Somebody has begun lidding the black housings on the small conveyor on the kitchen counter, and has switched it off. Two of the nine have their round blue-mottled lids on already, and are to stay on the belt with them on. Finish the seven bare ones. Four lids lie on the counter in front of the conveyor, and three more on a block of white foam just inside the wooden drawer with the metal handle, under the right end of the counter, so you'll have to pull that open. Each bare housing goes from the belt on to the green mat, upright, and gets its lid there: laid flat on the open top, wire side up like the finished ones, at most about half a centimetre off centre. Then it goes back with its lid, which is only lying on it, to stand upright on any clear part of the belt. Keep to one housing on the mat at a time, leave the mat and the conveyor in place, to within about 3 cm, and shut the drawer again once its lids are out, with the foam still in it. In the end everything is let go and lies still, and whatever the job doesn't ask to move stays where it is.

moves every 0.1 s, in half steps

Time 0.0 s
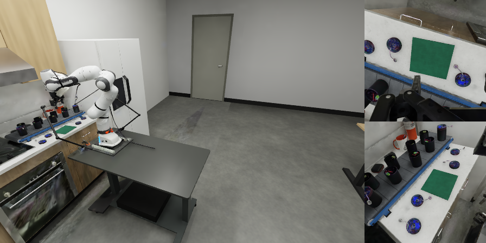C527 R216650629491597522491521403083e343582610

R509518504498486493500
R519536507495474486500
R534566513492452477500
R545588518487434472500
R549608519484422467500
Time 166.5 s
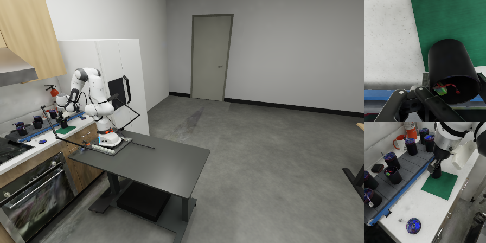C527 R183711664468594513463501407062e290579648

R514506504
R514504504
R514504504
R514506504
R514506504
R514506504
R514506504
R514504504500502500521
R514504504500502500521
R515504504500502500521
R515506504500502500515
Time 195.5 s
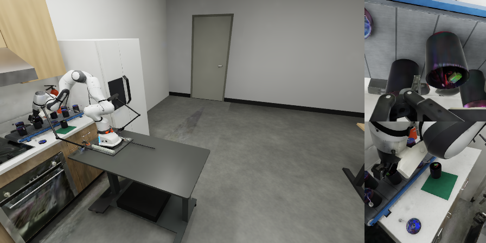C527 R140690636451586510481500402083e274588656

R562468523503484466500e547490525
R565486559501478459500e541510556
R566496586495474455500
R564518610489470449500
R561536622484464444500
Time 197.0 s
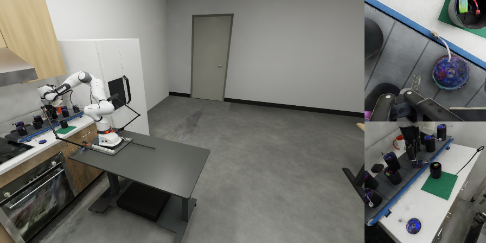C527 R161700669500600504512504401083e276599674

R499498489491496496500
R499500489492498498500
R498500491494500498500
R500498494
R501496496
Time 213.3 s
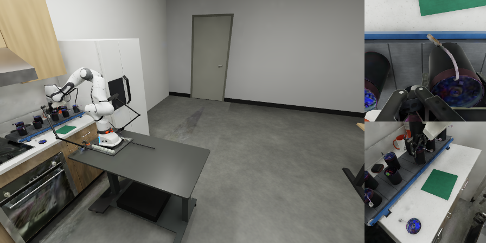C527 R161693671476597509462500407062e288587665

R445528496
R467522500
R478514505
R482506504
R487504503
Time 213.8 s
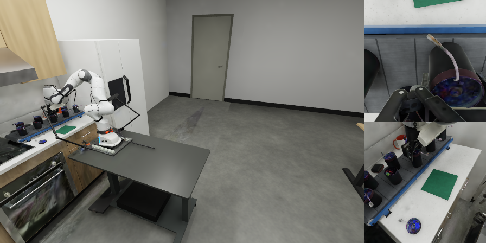C527 R157697670476597509462500407062e283590667

R489504501
R491504502
R492504500
R492504500
R494504500
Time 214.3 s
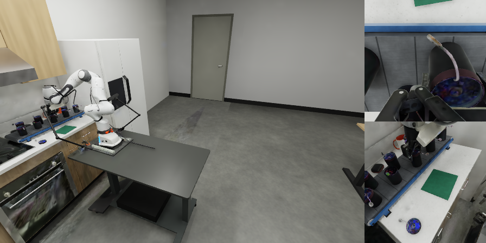C527 R156697670477597510462501407062e282591667

R494504500
R494504500
R494504500
R494504500
R494504500
R494504500
R494504500
R494504500
R494504500
R494504500498500499521
R496504501498500499521
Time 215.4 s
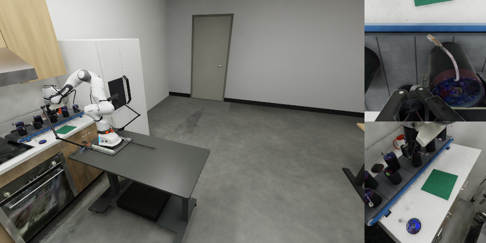C527 R156698670477597510462501407065e282591667

R496504501498500499521
R494500498498500501515
R497472495499500502506
R503446495
R514424493501496502500
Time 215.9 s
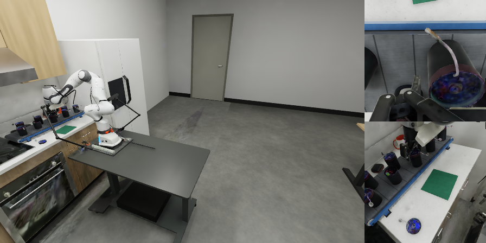C527 R155697670476597509462499407083e282591668

R530414496501492502500
R533416486503484505500
R534426474505478505500
R515454429505474505500
R495474393507472506500
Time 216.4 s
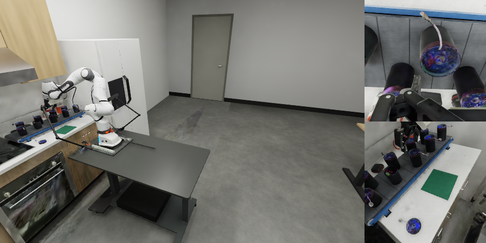C527 R154683667470595506470497405083e288588667

R477494368506470510500
R467504359507468512500
R469510376509470513500
R471514399511472513500
R478516434510480511500
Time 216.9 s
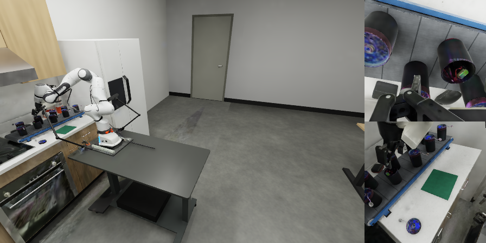C527 R146683641462593501491497400083e282588663

R483516456510486511500
R491512479506492508500
R498506491505496505500e498496491
R502500499
hold
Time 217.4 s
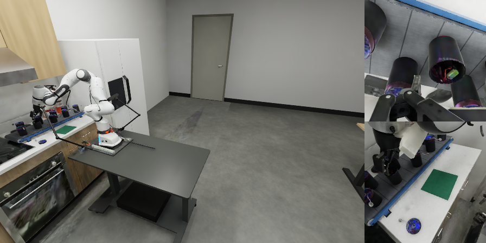C527 R144685637460592502495500400083e279589662

R502498499
R503498497
R505498497
R506500500
R506500500
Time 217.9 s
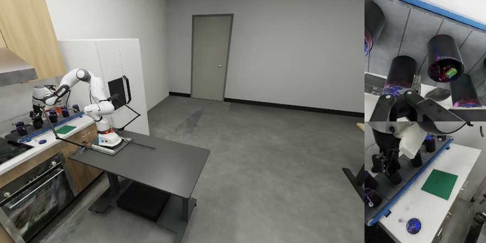C527 R144684636459591501496500400083e279589662

R508500502
R505498503
R505498505
R503496503
R502496501
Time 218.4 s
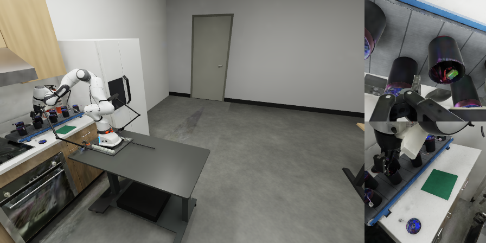C527 R144685637459591502496500400083e279588662

hold
hold
hold
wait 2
R487526501
R473552501
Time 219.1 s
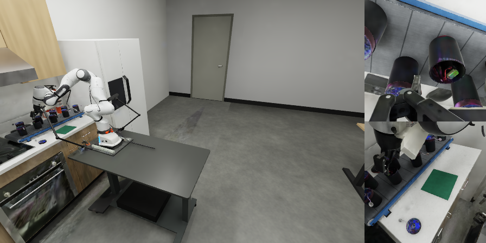C527 R145684637459591503496501400083e280588661

R461574500
R450584495
R451570491
R453556490
R461536492
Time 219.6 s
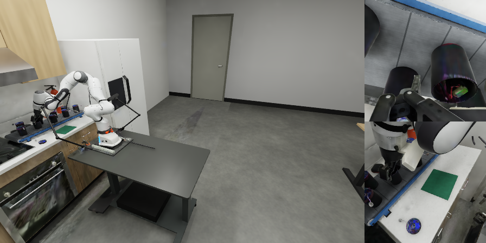C527 R141696637459591504495502400083e272593663

R468522496
R474514495
R478510496
R478510496498498501460
R481510495498498499460
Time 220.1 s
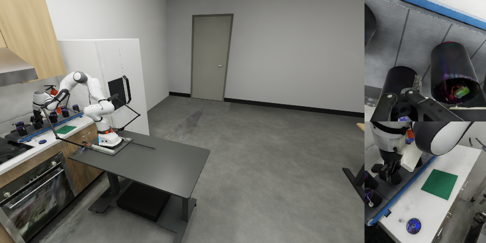C527 R139697637459591503495501400076e270594664

R483512495498498499460
R486510496498498499460
R494506500500498500460
R498508499500500500460
R510492501501500498460
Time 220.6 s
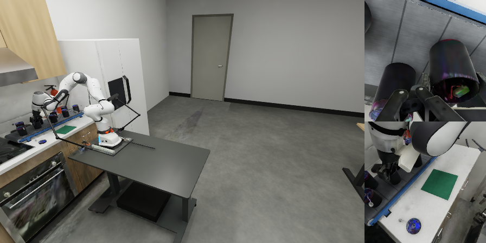C527 R137698637458591502496500400062e269596665

R520476503499500498490
R559472518496502499490
R600468530494502500490
R636460548501506498490
R657456562509508496490
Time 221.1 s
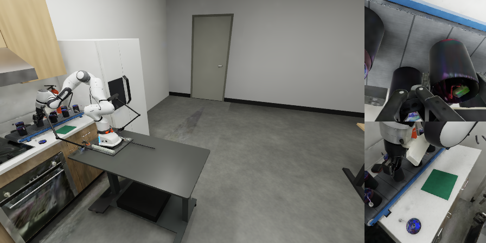C527 R145692641456590498494495400062e279592667

R653454563516512494490e639410427
R640460558520512493490e627420420
R632484549519512492490
R626506546514512493490
R641550548506516493490
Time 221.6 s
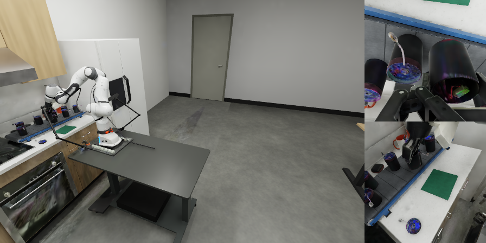C527 R165682652455589508487502401062e301583661

R653584549499516496490
R639606545495514497490
R620614540491512496490
R577612537493508494490
R543610540498506491490e419480447
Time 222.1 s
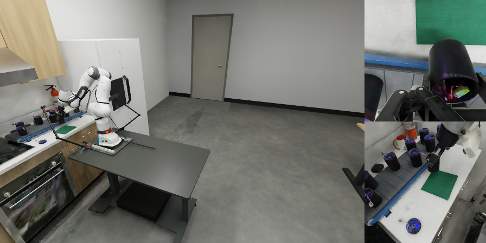C527 R183697662455589507480497402062e309582661

R520596528503504490490
R509580515507502489490
R502550509510502492490
R501530511510504494490
R505516514509504496490
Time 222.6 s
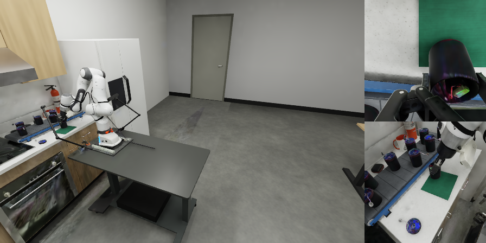C527 R183710663459591506481498402062e296582658

R509512515507504498490
R511508513507504498490
R515508514505504497490
R517508513505504497490
R520508511503504497490
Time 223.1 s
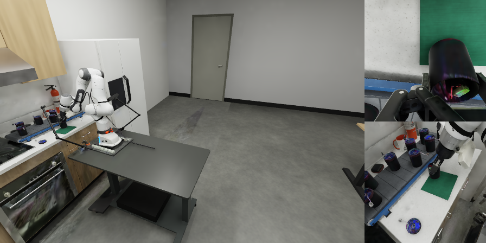C527 R182711663458590507481498402062e293581657

R520508511503506497490
R520508509503506495490
R520508509503504495490
R520508509505504495490
R518508509503502497490
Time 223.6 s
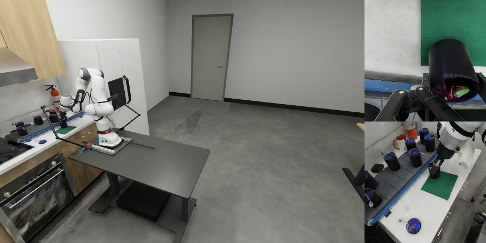C527 R183711664458591508480499402062e293581656

R516508508
R513508506
R511506505
R509506504
R509506504
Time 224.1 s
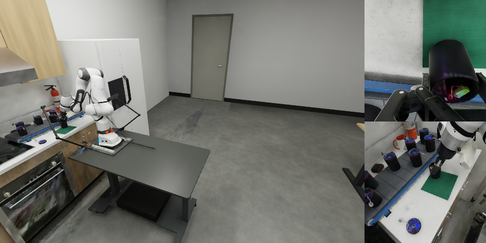C527 R183711664459591509479500402062e293580654

R507506504
R507506504
R507506504
R507506504
R507506504
R507506504
R507506504
R507506504
R507506504
R507506504501502498521
R507506504501502498521
R507506504501500498521
R501500498500500500516
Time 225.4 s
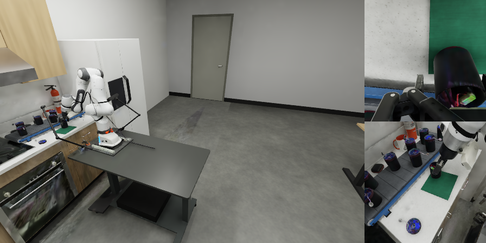C527 R186713666461591510477501403080e293580654

R490486489499496502507
R489476487
R490470489496496501500
R494468492494498500500
R492458492484500498500
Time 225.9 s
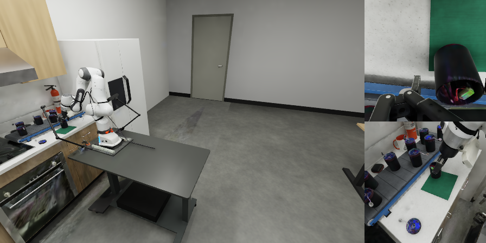C527 R187710666462592511477502403083e296580654

R487448488474500495500
R477448479461500492500
R465446476451500489500
R454442471449502482500
R447438465448502476500
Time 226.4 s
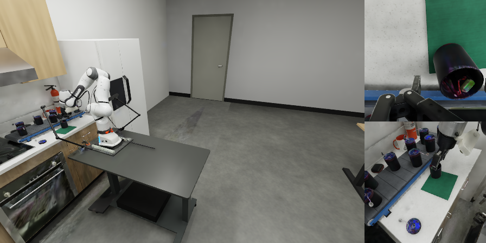C527 R187706667475597498471490405083e303585666

R447430451462500463500
R447424441473498452500
R454428432496488445500
R461432430513478443500
R467454429519470451500
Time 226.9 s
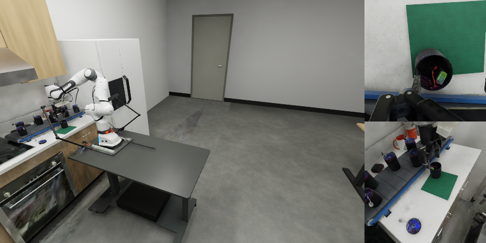C527 R183698658509599493473496404083e291590671

R471474430521468460500
R467520413513458481500
R461558397507450496500
R459590380497448518500
R455608366486450531500
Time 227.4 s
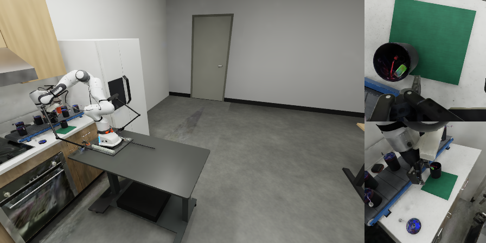C527 R178704640517598509500509400083e274592664

R461604357480456538500
R467592351478460538500
R478552335480466528500e460536516
R484518320485468519500e453530498
R490486326488476507500
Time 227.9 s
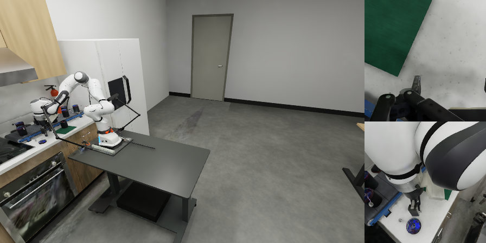C527 R176718614499600505523505403083e268596665

R493464337489482501500
R493462372492488498500
R493466401493492494500
R492476436492496492500
R493482457489500493500
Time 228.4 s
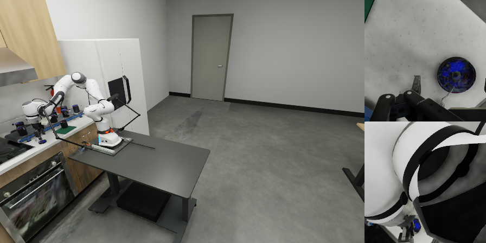C527 R177714596498600505531506405083e263596659

R491488471489502493500
R495490474489502495500
R495490474489502495500
R495490474489502495500
R494490476491500496500
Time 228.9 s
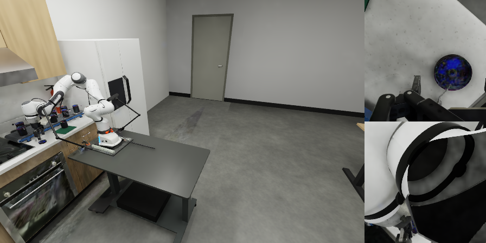C527 R176713594500600503530503405083e262597660

R496492482493498496500
R497496489
R500498494
hold
hold
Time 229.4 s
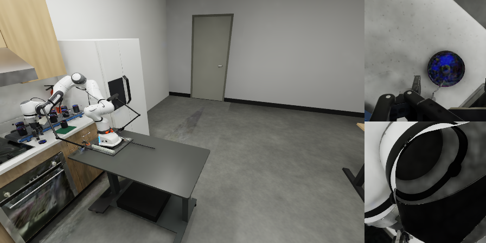C527 R176713592502600500531499405083e261599661

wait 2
R501500504
R501500504
R501500504
R501500504
R501500504
R499524504
R499548504
R499564502
R496568499
R491556494498500506500
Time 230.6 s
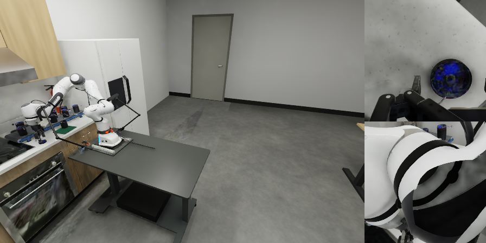C527 R177719593504600502532501405083e259601660

R490544491498502508500e477538523
R488530491496502507500e484534523
R490520489496504507500
R490514489495504505500
R489510493497504505500
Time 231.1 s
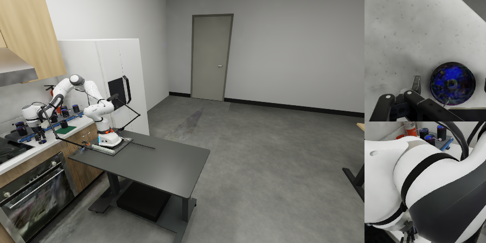C527 R177723593503600502532501405083e257603661

R489510493497504505460
R489508493497504505460
R491508494497502505460
R493506494497502503460
R497504497498500501460e495518517
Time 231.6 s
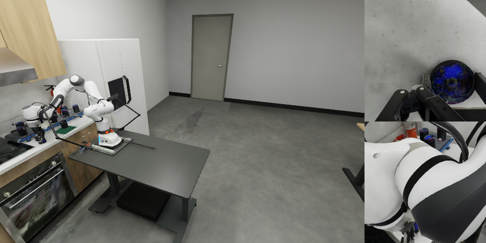C527 R176723593501600502531501405060e257604662

R497504497498500501460e495518517
R501482511496502499460
R506458524497506497460
R517434569496512493490
R531416612495518486490
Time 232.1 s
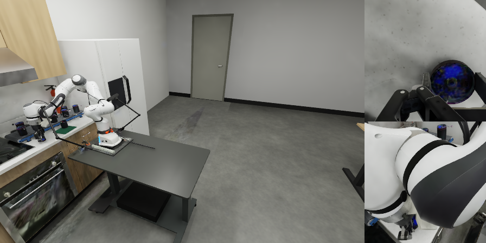C527 R174718597501600498526498403060e261605668

R550404641495522480490
R562400655495522478490
R571402655497524479490
R574404650502524478490
R569434655502526478490
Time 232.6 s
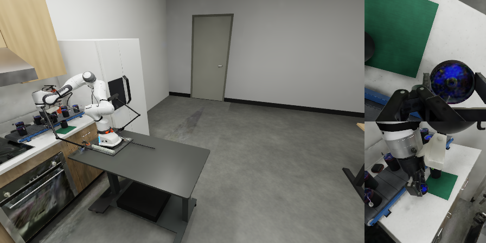C527 R180701628508599492505491401060e280602679

R563462661500528475490
R549494658500528477490
R539514649499526479490
R529522617500522485490
R522520591501518488490
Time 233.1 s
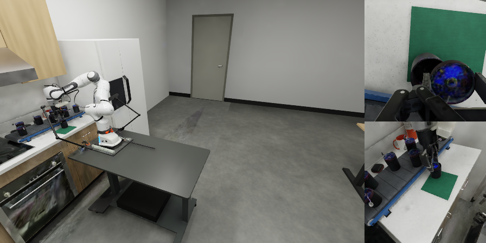C527 R185702659514599490484492402060e291601683

R513510561508514502490
R504502547515512514490
R500502515521506522490
R508504486523500521490
R517504474520498511490
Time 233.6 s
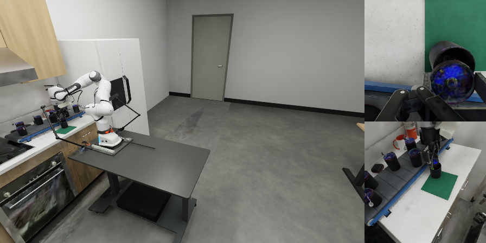C527 R182703666502600494478494403060e295600684

R523504477515498504490
R523502492513498499490
R520500501511498497490
R520500503509498496490
R520502501509498496490
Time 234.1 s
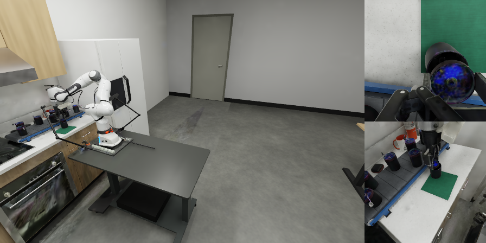C527 R183703664500600497478497402060e296598682

R516500500507498498490
R512500501505498497490
R508498500
hold
hold
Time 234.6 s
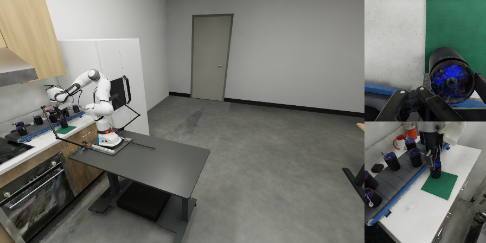C527 R185703664501600502479502402060e296595679

R499498496
R499500496
R499500498
hold
hold
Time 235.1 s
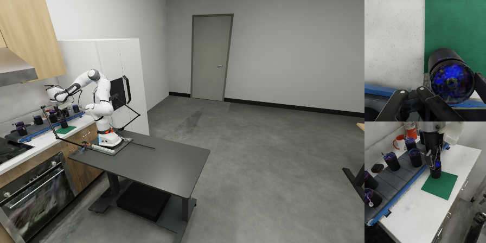C527 R185703664501600501479501402060e297595678

hold
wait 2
R500506500
R504510501
R504510501
R502510501
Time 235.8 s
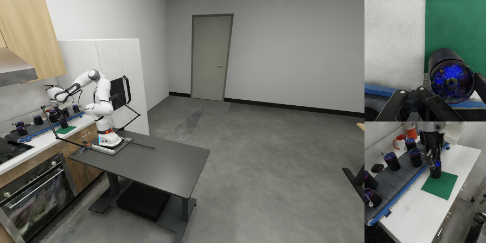C527 R186703664501600500479501402060e297595679

R502510499
R502510499
R502510499
R502510499
R502508499
R500506500
hold
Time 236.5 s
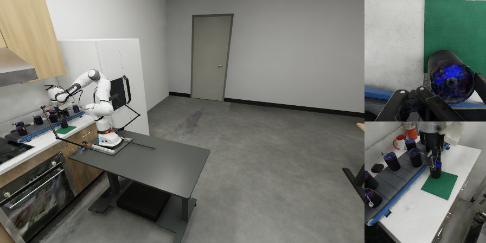C527 R186704664501600499479499402060e297595679

hold
hold
hold
R498500501502500501523
R498500501502500501523
R498506501502500501523
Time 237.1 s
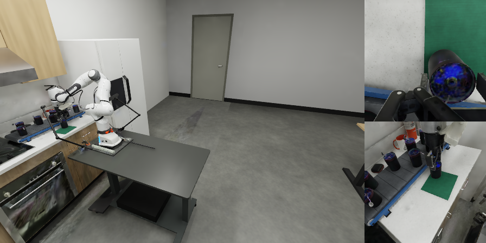C527 R186704664501600500479500402070e297596679

R498514499502500501517
R496524499500502500508
R494534498
R495534497
R493532496
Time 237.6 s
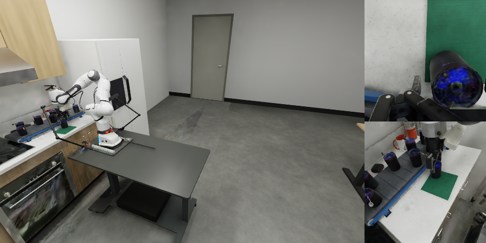C527 R186709664501600500480500402083e295597680

R495520497
R495510497
R494502498
R494500498
R496498499502504501460
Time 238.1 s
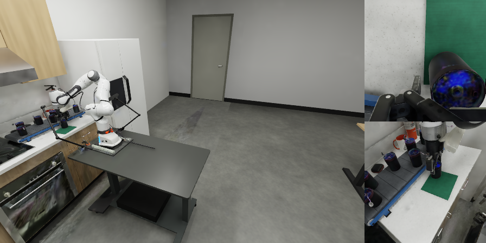C527 R186711664501600499481499402082e294598681

R496498499502504501460
R496498499502504501460
R498500499502502501460
R498500501502502501460
R498500501502500501460
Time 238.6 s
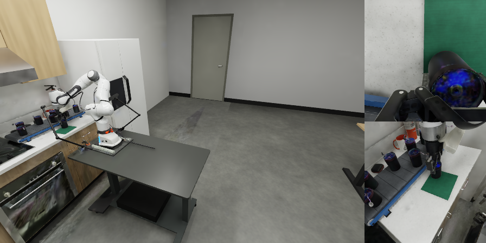C527 R185711664501600500479500402062e294598681

R498500501500500500460
hold
R506482510499506498490
R513464520495512495490
R524452533489524489490
R538444543483530485490
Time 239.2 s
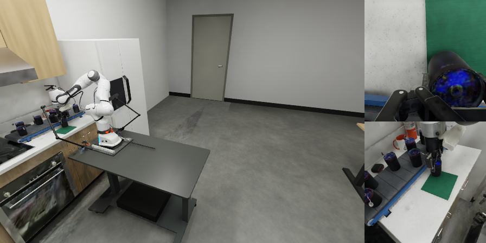C527 R186709667502600498472499404062e295597681

R533422523483522485490
R523402498483510487490
R498384452489486493490
R476376419494466498490
R461384399497454503490
